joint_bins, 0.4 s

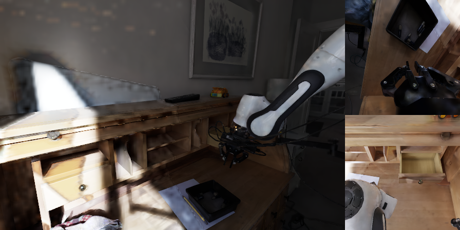R joints -22 8 23 -138 -8 160 75, 564 11 147, 25 1 -97, 90 38 23, 22. Camera 179 679 539, 75 -63 -21, -65 -76 0

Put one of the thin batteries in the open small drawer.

153 144 118 147 123 106 201 69
